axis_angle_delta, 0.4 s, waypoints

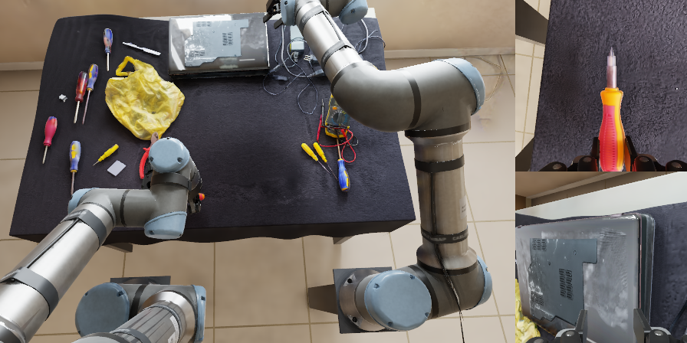R 850 -91 115, 5 65 -76, 5 -76 -64, 45. L 291 152 39, 0 0 -100, 98 18 0, 24. Camera 23 -15 953, 35 -1 -94, -4 -100 0

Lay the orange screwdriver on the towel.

right position: 0.0 0.0 0.0; rotation: -0.56 0.20 0.80 0.1; gripper: 4.5
left position: 0.1 0.0 3.0; rotation: 0.01 0.00 -1.00 11.1; gripper: 0.0
